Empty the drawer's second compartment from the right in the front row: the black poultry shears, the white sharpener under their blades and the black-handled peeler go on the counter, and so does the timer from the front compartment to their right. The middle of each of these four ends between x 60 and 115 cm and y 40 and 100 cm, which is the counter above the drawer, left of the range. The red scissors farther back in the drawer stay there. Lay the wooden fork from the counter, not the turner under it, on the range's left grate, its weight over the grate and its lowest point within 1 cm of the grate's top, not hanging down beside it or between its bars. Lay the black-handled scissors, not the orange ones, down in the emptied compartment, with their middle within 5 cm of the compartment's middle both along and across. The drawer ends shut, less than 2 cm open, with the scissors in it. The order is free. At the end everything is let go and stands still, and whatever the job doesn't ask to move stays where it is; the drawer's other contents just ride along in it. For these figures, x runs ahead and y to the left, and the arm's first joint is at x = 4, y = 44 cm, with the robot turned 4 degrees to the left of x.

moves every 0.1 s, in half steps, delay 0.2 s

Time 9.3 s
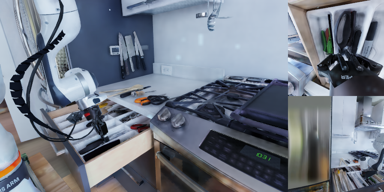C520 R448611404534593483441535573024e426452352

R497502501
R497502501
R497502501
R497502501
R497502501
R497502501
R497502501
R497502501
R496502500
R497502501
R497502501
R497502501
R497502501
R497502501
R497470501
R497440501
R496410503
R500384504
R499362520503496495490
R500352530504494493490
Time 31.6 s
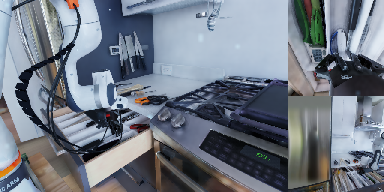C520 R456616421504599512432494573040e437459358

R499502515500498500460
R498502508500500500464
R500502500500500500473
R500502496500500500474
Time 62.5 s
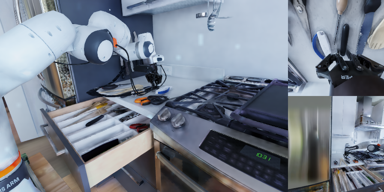C520 R515577500517598511433503574035e448497386

R444410405495504504511
R434432390496504507508
R440446412497504505500
R435454409500504504506
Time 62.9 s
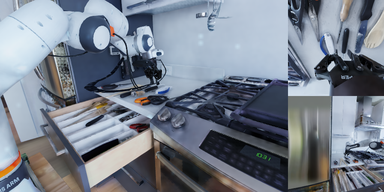C520 R512570493516598509433504574046e447488381

R431456409500504504507
R427456402500504504506
R438452420
R438450417501504503507
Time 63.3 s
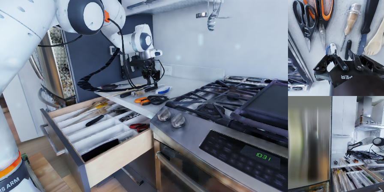C520 R507570481512599507433503574053e446477373

R435450413501504503507
R431454404
R442454422
R442454417500502500506
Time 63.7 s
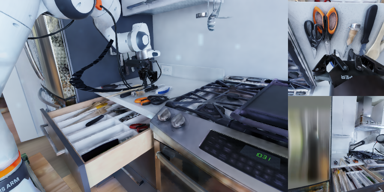C520 R502569471509599505434503575060e442468366

R440456413499500502506
R435458404501500503505
R446458423
R446458419501500498507
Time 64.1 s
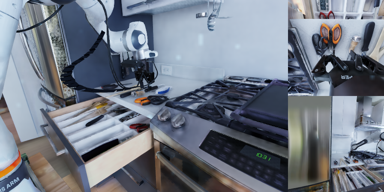C520 R497569460507600503434502575066e438461360

R441460414500500500507
R436462407500500500507
R447462424
R447462420501500498507
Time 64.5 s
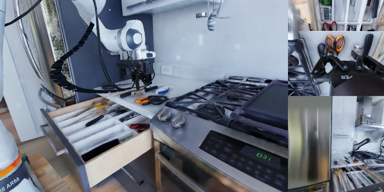C520 R491568450504600502434501575073e432455354

R445464416501502498507
R442466405500502500500
R452468425
R451478422499500497508
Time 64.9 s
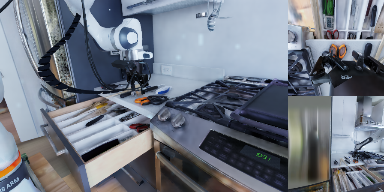C520 R486568440501600501434500575080e426451349

R450488419499500497508
R446498410498500499505
R457494427
R461506432
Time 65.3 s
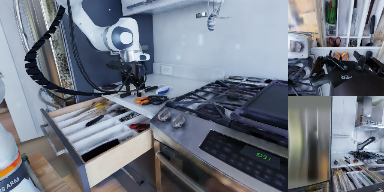C520 R481569430498600499434499575088e419448345

R462520435501502494500
R461536429501502494500
R469524443501502494500
R474532450501502494500
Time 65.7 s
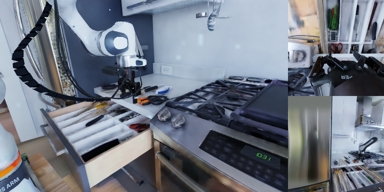C520 R476575421497600499434499575087e416446343

R480540457504502493500
R482548461504500493500
R486540467503500495500
R489540474
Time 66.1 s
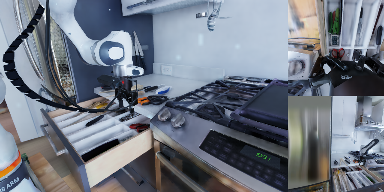C520 R473583415498600499434499576087e416446343

R492534480
R496530482501500494500
R500526484499500493500
R500520487499500493500
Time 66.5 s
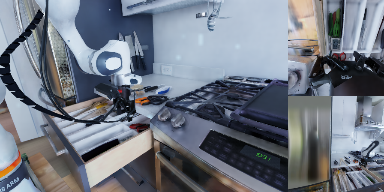C520 R470591412497600500435498576087e418447344

R501512489499502493500
R500508491499502493500
R503506490499502493500
R503506490499502493500
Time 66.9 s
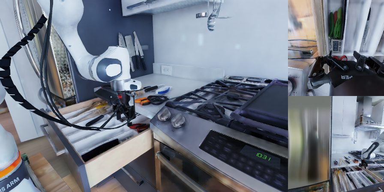C520 R470596411497600500434498575087e421448345

R503506490499504493500
R502500492499504493500
R501494494499504493500
R502488496499504493500
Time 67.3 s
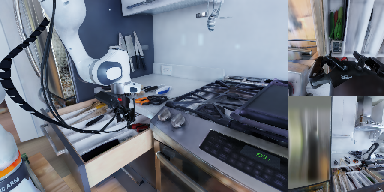C520 R470598410497600499434498575087e423449346

R504486497500502491500
R504486497502502492500
R504486497501502494500
R501486494501502494500
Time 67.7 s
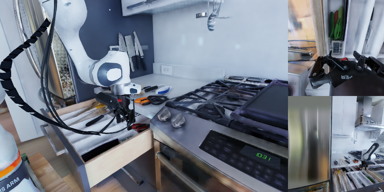C520 R470599410497600499434499575087e424449346

R501486494
R498486495
R497488496
R496492498
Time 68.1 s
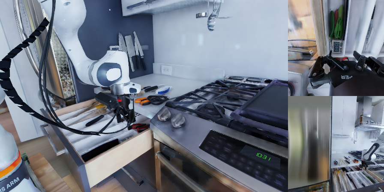C520 R470598410500600500435500576087e422449345

hold
hold
hold
R501504503
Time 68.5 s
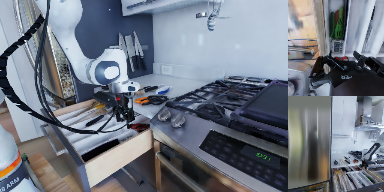C520 R470596409501600500434501575087e421448345

R501504503
R501504503
R501504503
R501504503
R501504503
R501504503
R503534504497500501500
R504562502
R507560504
R509570505
R512566507
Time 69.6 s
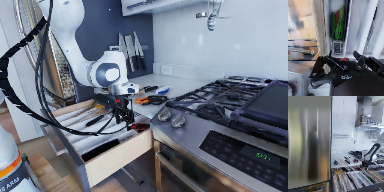C520 R469602408501600498434502575087e426450347

R513556509499500497500
R512550511
R510544510
R510538510
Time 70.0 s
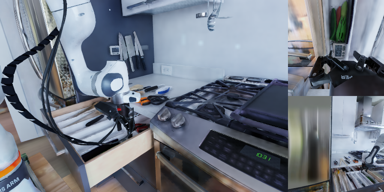C520 R470610407501600498434502575087e432453350

R511530508
R511526508
R511522508
R511522508
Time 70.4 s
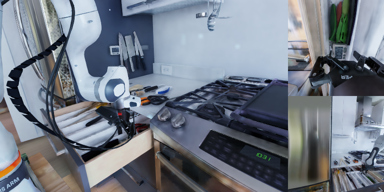C520 R470615407500600498434502575087e436456353

R511522508
R510522507
R510518507
R510512507
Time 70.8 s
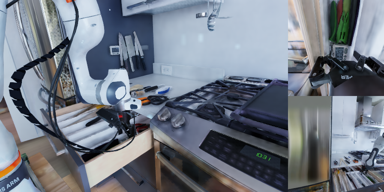C520 R470617407500600498434502575087e438458354

R510508507
R510504507
R510502507
R510502507
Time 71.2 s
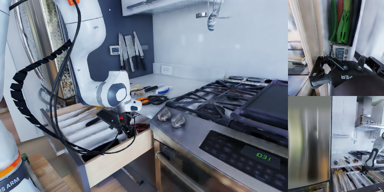C520 R471618407500600498434502575087e439459355

R507502508501500498460
R504504505500500500460
R501502503500500500460
R500502500500500500460
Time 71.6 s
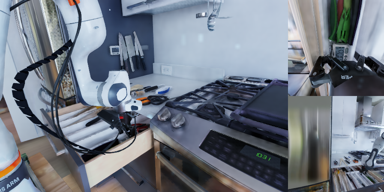C520 R472618408501600498434502575071e438459355

R500502500500500500460
R498502499500500500460
R498502499500500500460
hold
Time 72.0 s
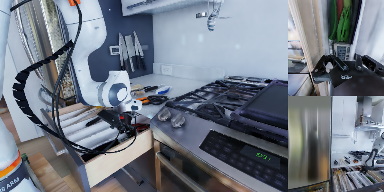C520 R472618408502600498434502576067e438459356

R498498499492500494490
R498494499484500487490
R498490499475500482490
R496488498472500481490
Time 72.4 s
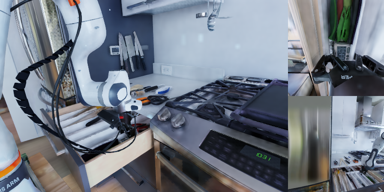C520 R472618408506600495435507575067e436459358

R496486498470500480490
R496486498471500478490
R496486500469500477490
R496484500469500477490
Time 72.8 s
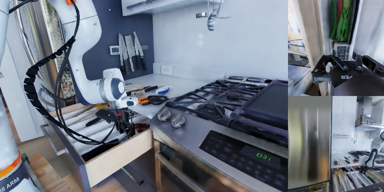C520 R472616408515598483436522574067e431459362

R496484500469500477490
R496484500469498477490
R495484502469498477490
R495484502469498477490
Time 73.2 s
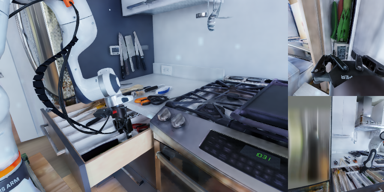C520 R472615409526592470440540570067e427460366

R494482503472498481490
R493480505475500482490
R492478507478500486490
R492476507482500488462
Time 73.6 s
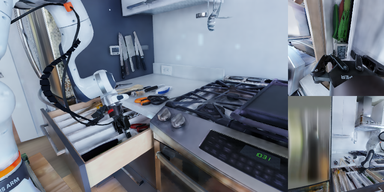C520 R471613409536584459446555564065e424461371

R489476508485500490464
R487480507486500492467
R486482506487500495471
R484484505488500496476
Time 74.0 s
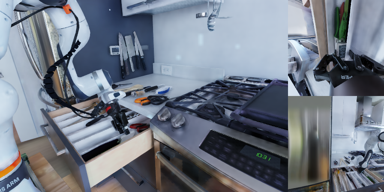C520 R470609411542578453450563560051e421462373

R482486504489500499481
R480488503491502500485
R500500500500500500494
R500500500
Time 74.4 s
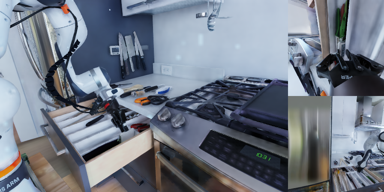C520 R470605414546575452452566557027e420462374

hold
hold
R496500498
R496500495
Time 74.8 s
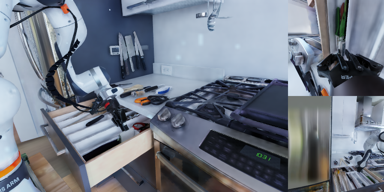C520 R471605414546575452453566558026e419462374

R496502495
R492502498496500503500
R490502502493500505500
R486502504493500505500
R483502507493500505500
R479502509495502504500
R478502511495502504500
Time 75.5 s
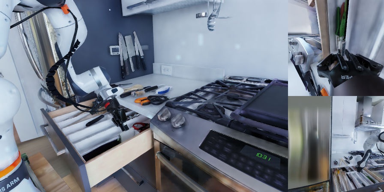C520 R471605414547574451452567557026e419462374

R480502508497502505500
R482502504497502505500
R480494503495502504500
R478486504495502504500
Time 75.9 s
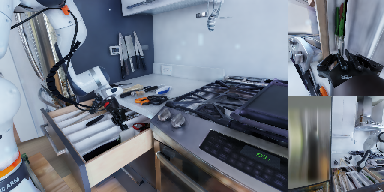C520 R470605416547574452452567556027e419463375

R475476505495502504500
R473466504495502504500
R479464493508502515507
R485462485518502526507
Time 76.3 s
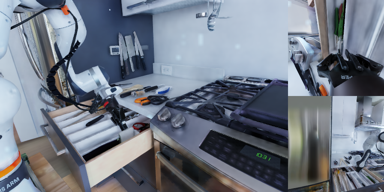C520 R469604417547574452452567556027e419462374

R490462476529502536511
R496462464536502539506
R496462457539500541511
R492464455539500541506
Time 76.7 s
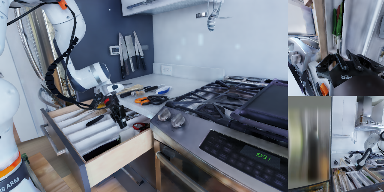C520 R469602418537584460445554563040e420458368

R489472458538498539505
R486482463536498535500
R486488467531498528500
R488492471528498524500
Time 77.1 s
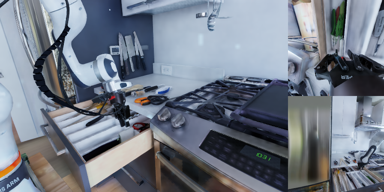C520 R471600415519595477437530572046e421453357

R489496474528498524500
R490496476528498524500
R490492481520500518500
R488488484511498508500
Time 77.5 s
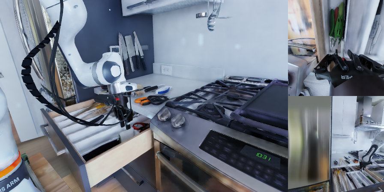C520 R471601412507599490434512575046e422451353

R485486490507498504500
R480486494
R481486492
R485486490
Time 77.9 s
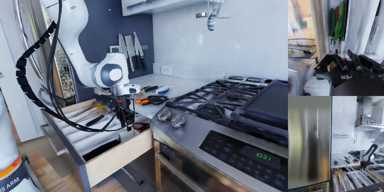C520 R471601412504600494434507575046e423451352

R488488489
R493490492
R496494495
hold
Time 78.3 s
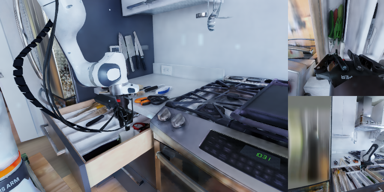C520 R470599411503600496434505575046e421450350

hold
R501504503
R501504503
R504504502
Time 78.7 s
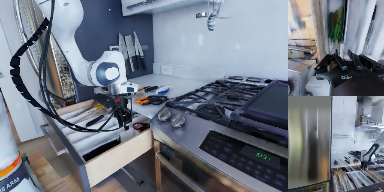C520 R469599410503600496434505575046e421449349

R504504502
R502504501
R501504503
R501504503
R501504503
R503516504
R504526505
R504530505
R505526503
R507522504
R509520505
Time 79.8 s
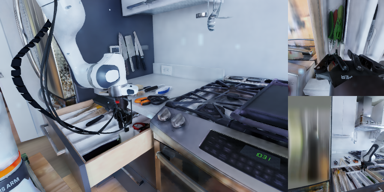C520 R469602410503600496433505574046e422450351

R511518506
R512520507
R512522507
R512516507
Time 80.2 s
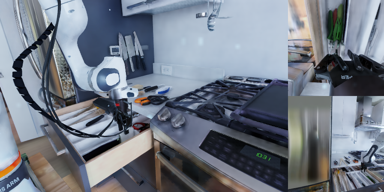C520 R468605410502600496433504574046e424452353

R513510505
R513506505
R513502505
R512500502
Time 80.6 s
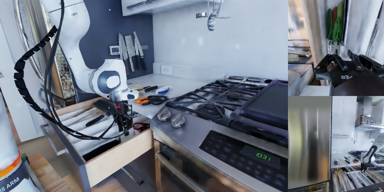C520 R469607411502600496433504574046e425452354

R512500502
R511502501497502496460
R509502500496502498460
R503502499496502498460
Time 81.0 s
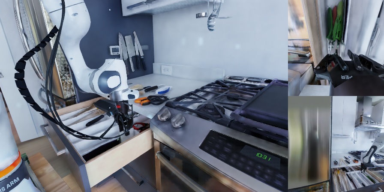C520 R470607411503600497433504574043e425453354

R500500500498500499467
R496500500498500499477
R496498500497500501486
R496498498499500502486
